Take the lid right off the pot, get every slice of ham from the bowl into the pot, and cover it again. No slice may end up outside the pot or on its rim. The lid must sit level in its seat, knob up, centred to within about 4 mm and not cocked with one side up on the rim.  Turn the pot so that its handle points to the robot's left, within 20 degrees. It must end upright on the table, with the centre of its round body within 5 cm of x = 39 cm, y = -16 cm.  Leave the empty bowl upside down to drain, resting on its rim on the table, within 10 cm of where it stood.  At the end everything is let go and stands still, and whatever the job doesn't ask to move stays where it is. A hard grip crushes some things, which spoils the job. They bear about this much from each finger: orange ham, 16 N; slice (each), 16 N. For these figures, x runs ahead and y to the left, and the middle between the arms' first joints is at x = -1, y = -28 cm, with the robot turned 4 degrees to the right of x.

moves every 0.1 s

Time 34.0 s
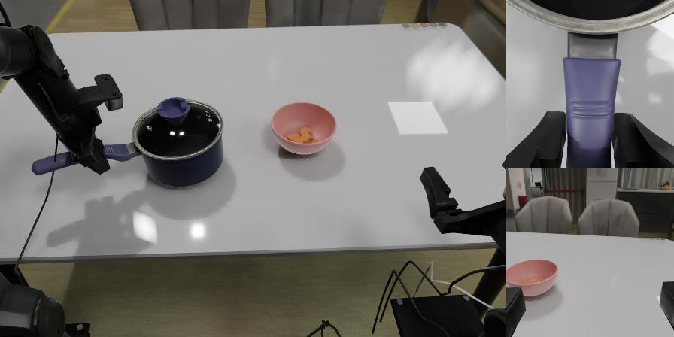C547 R567587333484506599599497516093 L431615366513599509544502410029

L502499515500511495490
L504499512500509495490
L505499510499507495490
L505499509499506495490
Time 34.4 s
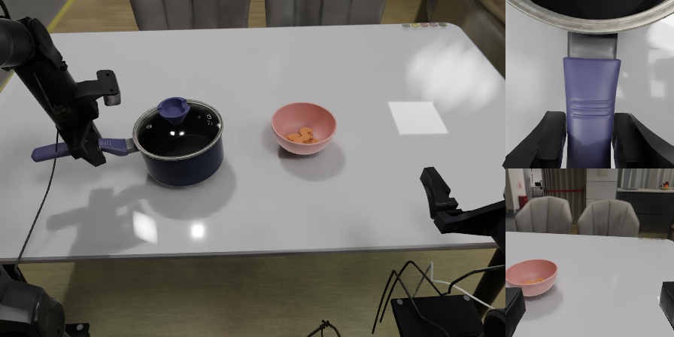C547 R567587333484506599599497516093 L429616371514599507530502405029

L506499508499505495490
L506499507499505495490
L506499507499505495490
L507498505499504495490
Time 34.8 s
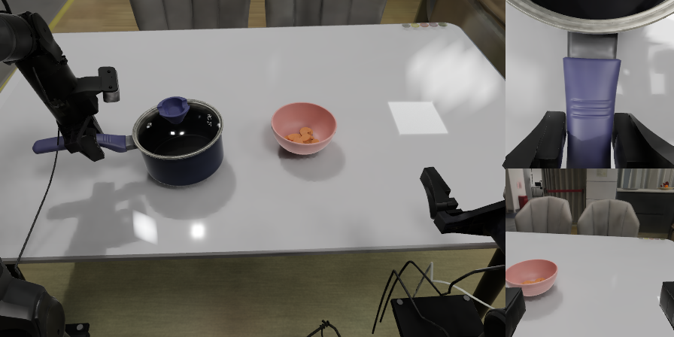C547 R567587333484506599599497516093 L428616374515599505522502403028

L508498502499501495490
L508499499499499495490
L509499498499498495490
L509499498499498495490
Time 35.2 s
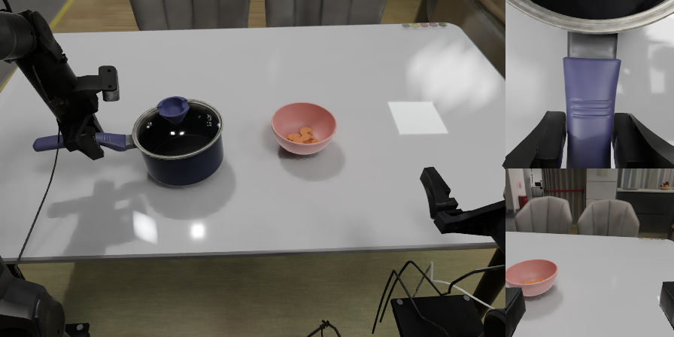C547 R567587333484506599599497516093 L427616375515599505521501402028

L509498498499498495490
L508498498500499496490
L506498499
L504498500
